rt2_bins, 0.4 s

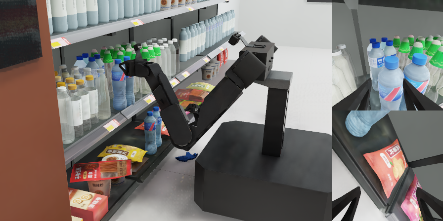R 420 -319 139, 88 8 -47, 45 -47 76, 87. L 550 185 562, 93 -38 -1, -38 -93 0, 49. Camera -232 1668 950, 34 -87 -34, -93 -37 0

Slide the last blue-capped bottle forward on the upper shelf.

0 128 128 128 128 128 128 30 111 136 128 128 127 128 128
